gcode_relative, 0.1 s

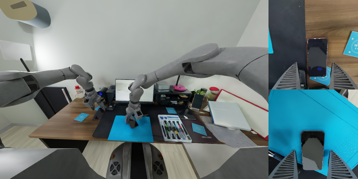R 236 44 27, 18 10 -98, -47 88 0, 95. L 333 359 67, 20 -1 -98, 4 100 0, 97. Base. Camera -241 23 573, 89 0 -46, 0 -100 0

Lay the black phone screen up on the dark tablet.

T1 G91 G1 X-0.2 Y0.2 Z-1.8 A0.0 B0.0 C0.0 S96.0
T2 G91 G1 X0.0 Y0.0 Z0.0 A0.0 B0.0 C0.0 S98.3
